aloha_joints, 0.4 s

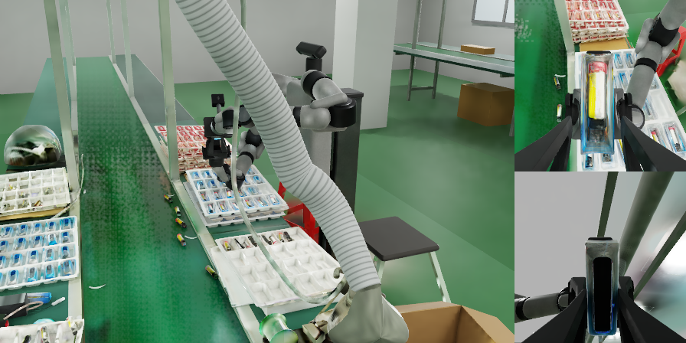R joints -11 23 -58 -97 81 -66 -71, 371 30 375, 6 35 93, 99 -17 0, 24. L joints -45 75 -38 -126 54 8 -65, 376 59 390, -14 -89 -44, -99 16 -1, 39. Camera 819 1706 864, -32 -88 -34, -94 34 0
[-0.788, 1.314, -0.659, -2.193, 0.945, 0.134, -1.136, 0.44, -0.185, 0.399, -1.010, -1.694, 1.418, -1.147, -1.247, 0.27]

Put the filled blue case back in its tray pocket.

[-0.788, 1.300, -0.659, -2.189, 0.935, 0.149, -1.142, 0.46, -0.186, 0.397, -1.011, -1.698, 1.417, -1.147, -1.248, 0.00]
